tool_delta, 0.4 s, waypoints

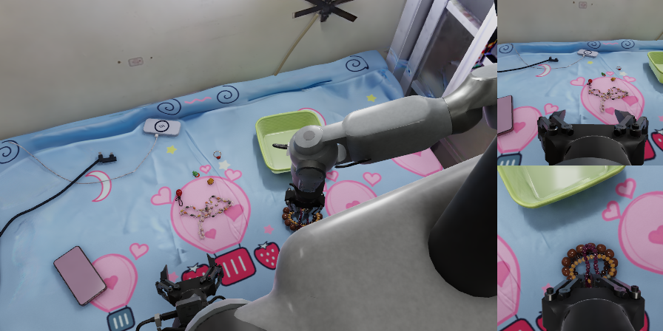R 132 1017 483, 0 100 0, 99 0 -16, 13. L -131 912 330, -21 57 79, 96 -1 27, 89. Camera 1041, 0 85 53, 100 0 0

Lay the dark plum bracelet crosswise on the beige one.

R499501490500500500539
